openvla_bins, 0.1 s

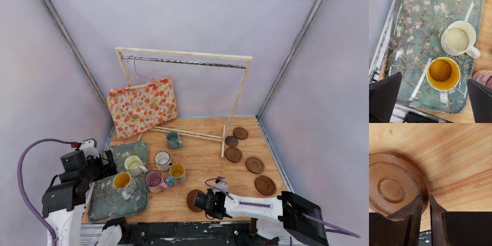R 113 424 754, 2 28 96, 87 47 -15, 11. L -350 195 626, -20 -11 97, 96 -23 17, 90. Camera 873, -3 -66 -75

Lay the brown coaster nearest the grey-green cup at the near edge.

127 129 130 128 127 129 0 128 128 128 128 128 128 255
